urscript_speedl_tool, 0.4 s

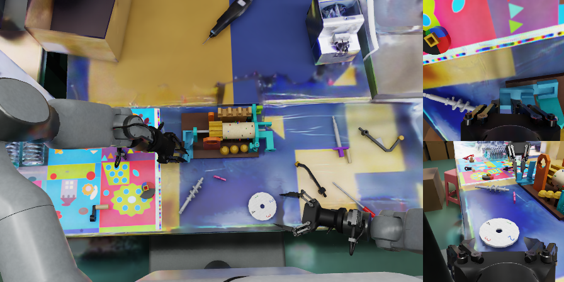R 199 1102 90, -84 50 20, 23 1 97, 88. L -79 1096 246, 49 87 -9, 16 1 99, 20. Camera 1135, 0 96 26, 100 0 0

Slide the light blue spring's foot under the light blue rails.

speedl(in_tool([-0.001, 0.001, -0.001, 0.00, 0.00, 0.00]), a=5) # right
rq_move(1) # right
speedl(in_tool([0.008, 0.006, 0.008, 0.02, -0.03, 0.01]), a=5) # left
rq_move(255) # left
